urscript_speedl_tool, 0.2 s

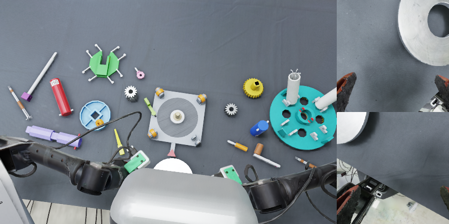R 167 924 -16, -24 97 -4, 93 24 29, 83. L -98 953 54, 35 93 9, 64 -18 -74, 83. Camera 1027, 0 96 26, 100 0 0

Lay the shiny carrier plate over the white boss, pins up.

speedl(in_tool([0.000, 0.000, 0.000, 0.00, 0.00, 0.00]), a=5) # right
rq_move(0) # right
speedl(in_tool([0.141, 0.027, 0.070, 0.02, 0.31, 0.96]), a=5) # left
rq_move(0) # left
